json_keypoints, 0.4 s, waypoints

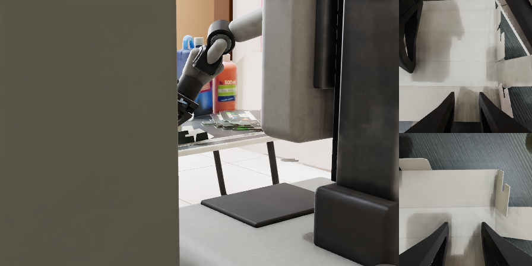R 508 -41 16, 22 47 -86, 92 -39 2, 35. L 445 33 34, -23 -58 -78, -93 37 -1, 25. Camera -611 626 247, 81 -56 -18, -57 -82 0
{"right": {"points": [482.1, -96.8, 119.1, 483.1, -30.1, 15.6, 533.5, -51.6, 16.7]}, "left": {"points": [471.6, 103.2, 127.3, 423.6, 41.6, 33.4, 465.6, 25.0, 33.7]}}

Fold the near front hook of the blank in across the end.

{"right": {"points": [480.0, -96.2, 116.4, 478.8, -30.5, 12.2, 530.0, -52.3, 12.7]}, "left": {"points": [461.7, 85.4, 102.0, 411.4, 20.5, 11.6, 453.7, 3.5, 11.8]}}
